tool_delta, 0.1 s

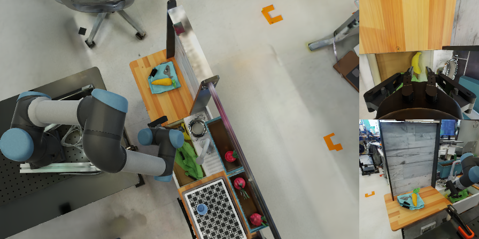R -4 1485 209, 51 84 19, 78 -54 30, 36. Camera 1481, 0 98 18, 100 0 0

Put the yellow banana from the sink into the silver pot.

R499499505500501499500
